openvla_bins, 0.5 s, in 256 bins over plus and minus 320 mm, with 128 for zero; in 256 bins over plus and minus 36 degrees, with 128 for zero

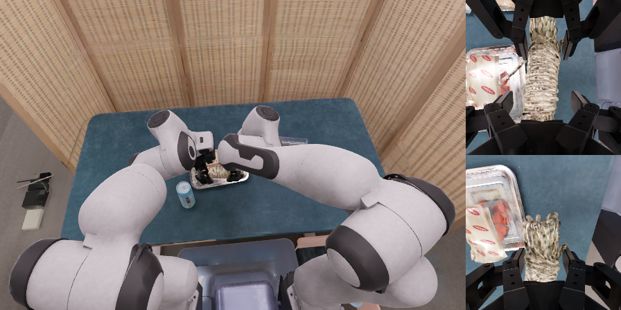R -12 61 1041, -33 54 77, 9 83 -54, 48. L -83 58 1032, 36 48 80, 9 84 -54, 73. Camera 1130, -1 -54 -84

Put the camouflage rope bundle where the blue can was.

162 135 135 128 128 128 23 123 124 125 128 125 131 255
